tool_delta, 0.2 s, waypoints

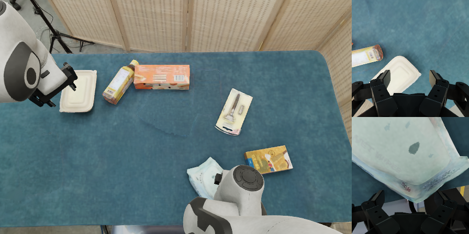R 137 848 -24, -8 96 -28, 97 1 -25, 85. L -346 623 321, -6 100 2, -68 -3 -74, 66. Camera 867, 0 93 37, 100 0 0

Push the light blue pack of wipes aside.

R519495494499499500500 L440461542502499524494
